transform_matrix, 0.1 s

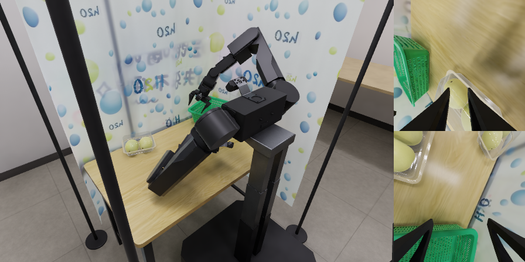R 454 -84 194, 21 41 -89, 82 41 39, 85. L 197 -3 99, 27 -57 -77, -41 66 -63, 28. Camera -484 703 864, 63 -53 -56, -65 -76 0
right matrix: -0.526 0.824 0.210 0.454 0.812 0.414 0.411 -0.084 0.252 0.387 -0.887 0.194; gripper: 0.085
left matrix: -0.872 -0.410 0.266 0.197 -0.485 0.659 -0.575 -0.003 0.060 -0.630 -0.774 0.099; gripper: 0.028

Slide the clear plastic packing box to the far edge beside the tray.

right matrix: -0.526 0.824 0.211 0.454 0.812 0.413 0.411 -0.084 0.252 0.387 -0.887 0.194; gripper: 0.084
left matrix: -0.916 -0.279 0.290 0.194 -0.398 0.736 -0.548 -0.007 -0.060 -0.617 -0.785 0.070; gripper: 0.029
